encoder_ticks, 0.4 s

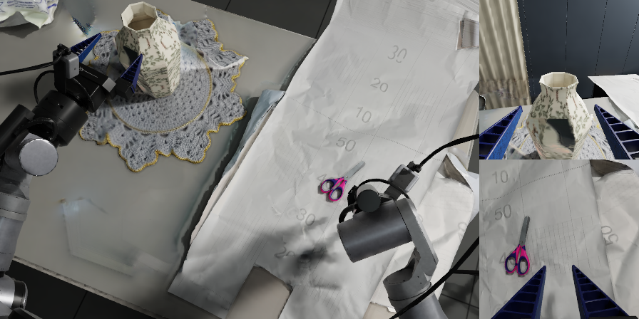R joints -55 -34 35 -94 -31 91 -29, 515 -153 89, 51 -6 -86, -22 -97 -7, 39. L joints -4 43 20 -95 87 19 131, 542 457 255, 100 -7 0, -7 -100 2, 102. Camera 150 -7 1053, 32 16 -93, 43 -90 0
1426,1665,2442,982,1692,3081,1723,39,2004,2539,2275,962,3034,2260,3539,102

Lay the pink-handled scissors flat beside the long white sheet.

1249,1864,2459,1329,1727,3062,1798,41,2004,2539,2275,962,3034,2260,3539,103
